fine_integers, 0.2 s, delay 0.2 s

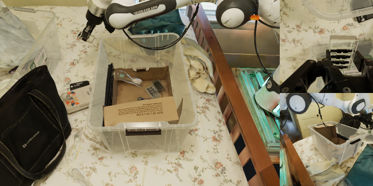R 880 -221 274, 46 -14 -88, 24 97 -3, 45. Camera 601 669 908, 2 -65 -76, -100 -3 0
87988,-22147,27393,3159,26277,-1257,4515

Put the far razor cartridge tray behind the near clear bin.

89038,-21268,27476,3066,26201,-740,554
